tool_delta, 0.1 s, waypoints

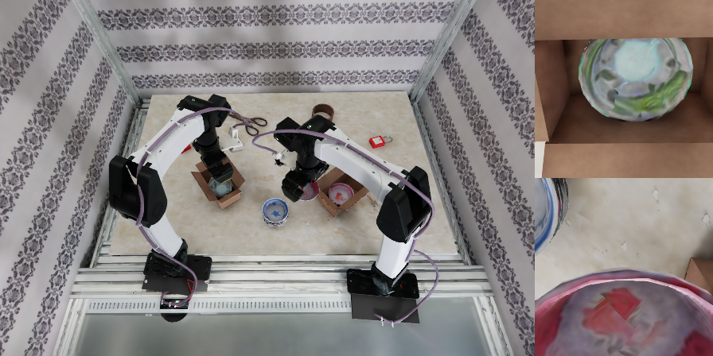R 89 761 412, 1 100 0, 68 0 74, 79. L -180 765 487, -2 100 -1, 56 0 -83, 92. Camera 925, -2 87 50, 100 2 0

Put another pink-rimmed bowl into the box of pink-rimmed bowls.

R468551495500501507487 L501500499500500500501
